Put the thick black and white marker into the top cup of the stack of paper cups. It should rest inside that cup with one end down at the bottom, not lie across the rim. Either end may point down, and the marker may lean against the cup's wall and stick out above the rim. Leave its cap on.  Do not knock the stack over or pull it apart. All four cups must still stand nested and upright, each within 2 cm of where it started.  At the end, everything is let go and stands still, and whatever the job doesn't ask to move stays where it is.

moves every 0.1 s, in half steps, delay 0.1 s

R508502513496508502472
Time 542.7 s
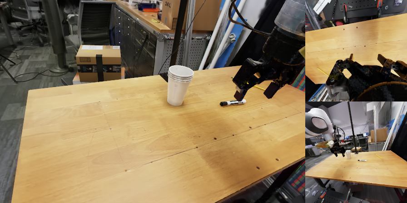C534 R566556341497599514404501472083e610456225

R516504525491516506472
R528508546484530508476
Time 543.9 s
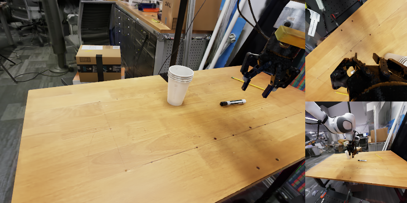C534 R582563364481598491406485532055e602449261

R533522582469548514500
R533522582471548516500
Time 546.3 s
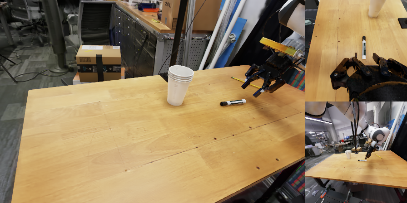C534 R602582399445581481466499594055e607470311

R497488508498504503500
R498490506
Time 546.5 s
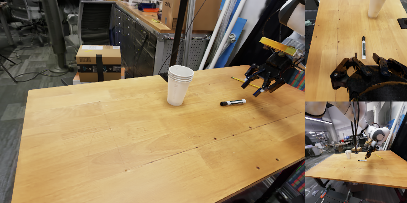C534 R601581399444581481467499594055e607470311

R499496504
R500500503
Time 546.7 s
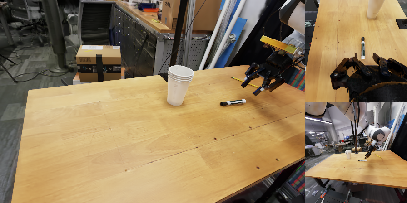C534 R601580400443580481468499595055e607470311

hold
hold
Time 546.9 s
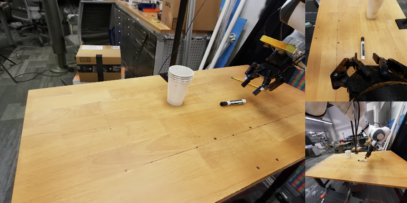C534 R601580400443580481468500595055e607470311

hold
hold
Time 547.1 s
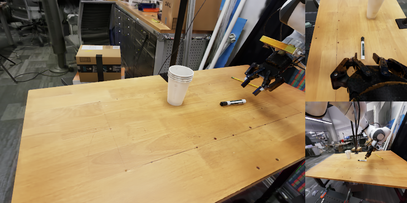C534 R601580400443580481468500595055e607471312

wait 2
R497518498
R494536495500502500500
R491548496
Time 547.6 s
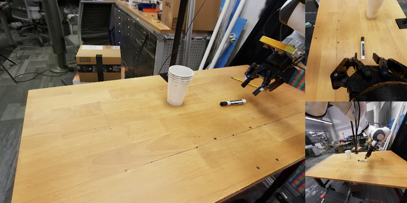C534 R601581400443580481468500595055e607471312

R492544497
R491542498
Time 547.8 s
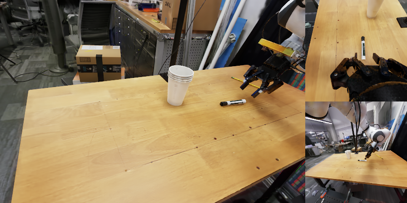C534 R601584400442579480469501595055e607472313

R491536498
R490532497
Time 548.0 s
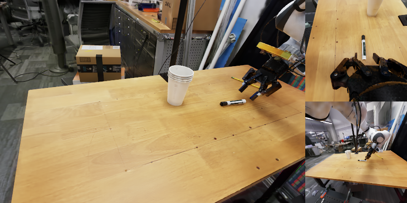C534 R600587400442579480469502595055e607473314

R490530497
R491530496
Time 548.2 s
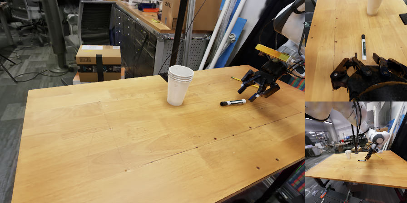C534 R600588400442579480470502595055e607474315

R492528497
R492528497506498499500
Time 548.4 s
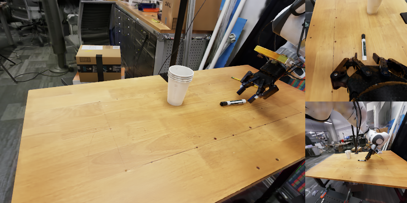C534 R600590399442579480470503595055e607474315

R492528497506498499500
R494522498506498499500
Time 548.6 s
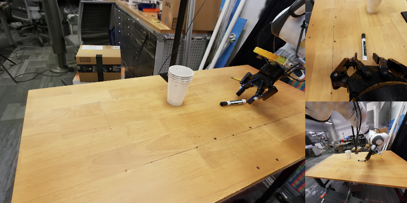C534 R599591399442579480470503595055e607475316

R494516498507496498500
R497512498507496498500
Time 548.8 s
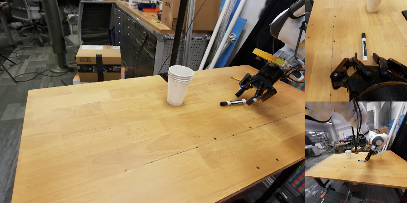C534 R599592399442579479471503596055e607475316

R497510498507496498500
R497510498507496498460
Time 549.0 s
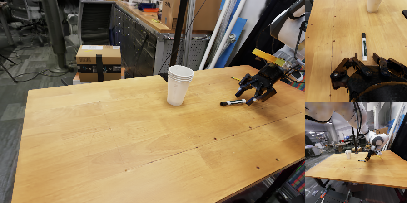C534 R599592399442579479471503596055e607475316

R497510498507496498460
R497508498506496499460
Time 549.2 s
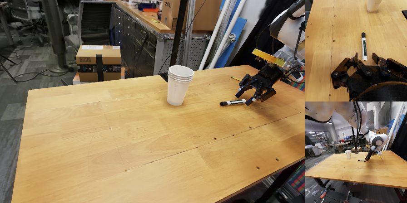C534 R599593400442579480470502595042e607475316

R496504495506498499460
R498498496503500500468
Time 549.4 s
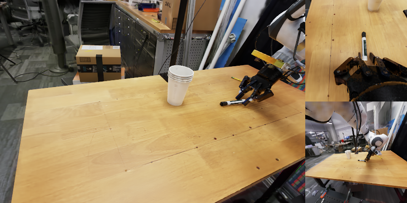C534 R599594400443580481469501595023e607475316

R499496494500500500477
R500496493500500500483
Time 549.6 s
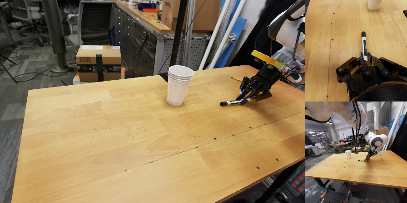C534 R599594400443580481469500595017e607475316

R501496496500500500483
R500496497500500500483
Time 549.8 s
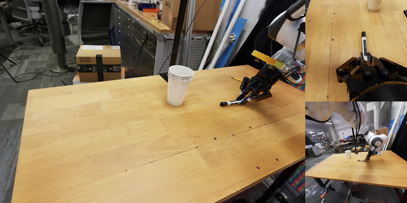C534 R599594399443580481469500595017e607474316

R501496498
hold
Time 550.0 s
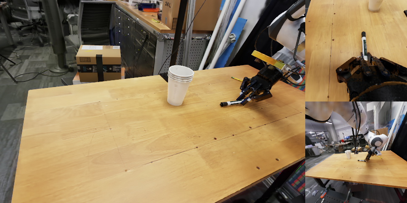C534 R599594399443580481469500595017e607474316

hold
hold
hold
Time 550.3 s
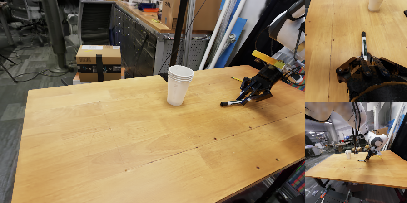C534 R599593399443580481469500595017e607474315

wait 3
R500474500501500498490
R497448500501500496490
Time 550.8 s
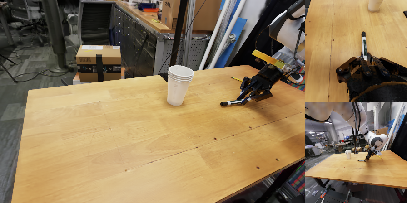C534 R599593399443580481469500595017e606474315

R493418500508496483490
R488396493513492472490
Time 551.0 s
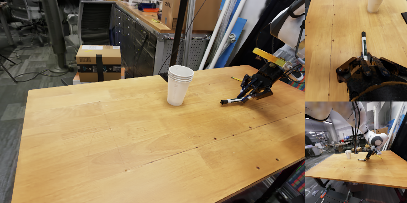C534 R598589400444581483468498595017e606472313

R476380489517490460490
R465372484519492454490
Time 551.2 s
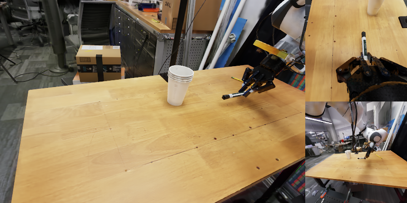C534 R597580401451586485464496593017e604467307

R453372480522492451490
R448376479524492451490
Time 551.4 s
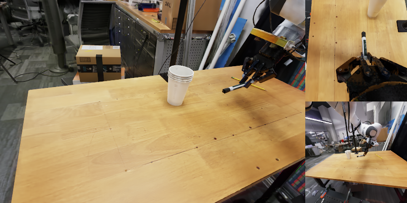C534 R594570401462592489461495592017e601461300

R441386478524492451490
R436394479524492451490
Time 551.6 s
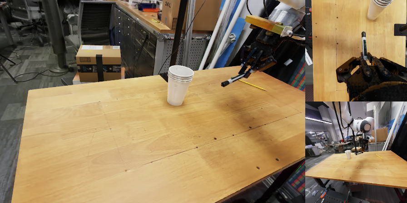C534 R589560401475597494457494590017e599456291

R427404480526492452490
R419410484526492452490
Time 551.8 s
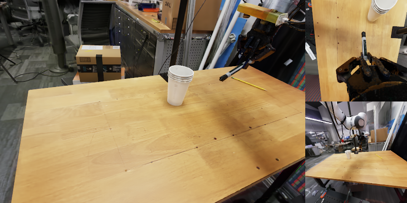C534 R583552399487599500453494588017e597453284

R412420487528494453490
R407426490528494453490
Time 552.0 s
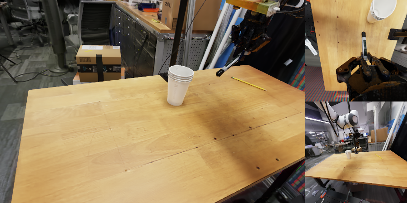C534 R575545398499600507449494586017e596452278

R412440494524494458490
R417452498523494462490
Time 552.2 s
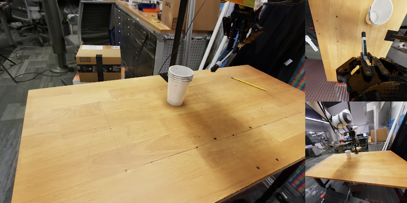C534 R567540397510599514445493583017e595451275

R433464500518496466490
R434470501518498466490
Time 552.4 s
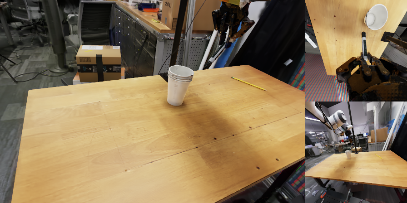C534 R560537396517596520442493581017e594451274

R430470503516498465490
R431472506518500466490
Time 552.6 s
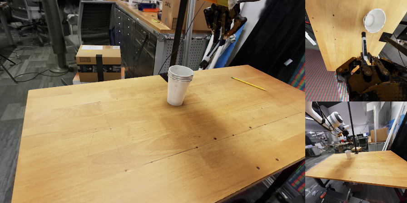C534 R555535395524594525440494580017e592451273

R427478510517500468490
R432486517516500469490
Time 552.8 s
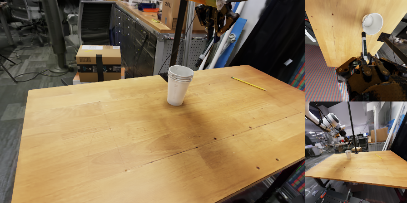C534 R549533393531590530438495578017e591451273

R440492520513500472490
R456496522508502479490
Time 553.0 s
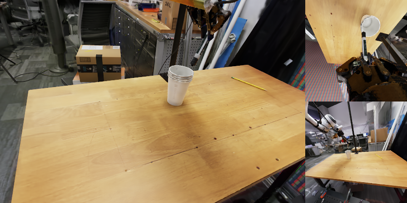C534 R544532393536587534436496577017e589451274

R465498524509504482490
R470498523508504483490
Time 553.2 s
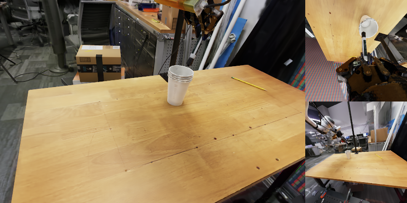C534 R541532393539585536435497576017e587452276

R472498521508504486490
R473498520507504488490
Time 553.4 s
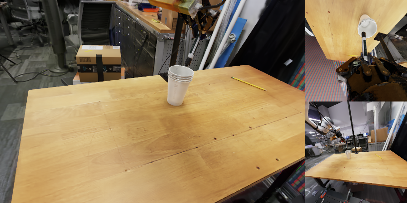C534 R539532393541583538434498575017e585452277

R477498518507506488490
R484496518506506489490
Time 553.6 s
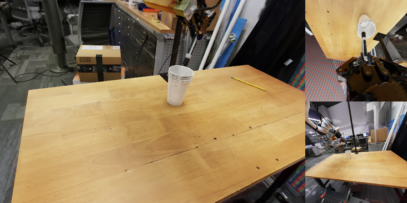C534 R537532393542582539434498575017e584453277

R482498517506506489490
R481498518506504489490
